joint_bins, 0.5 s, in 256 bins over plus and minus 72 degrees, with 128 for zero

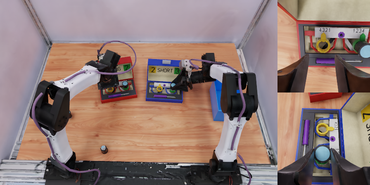R joints 1 119 78 -35 -70 -77, 401 -151 77, 5 94 -34, 100 -5 3, 29. L joints -25 105 76 -36 -19 -32, 389 167 80, 50 11 -86, 21 -98 -1, 45. Camera -184 -10 942, 53 3 -85, 3 -100 -2

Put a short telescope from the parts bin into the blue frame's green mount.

132 110 90 199 149 186 52 128 128 128 128 128 128 126
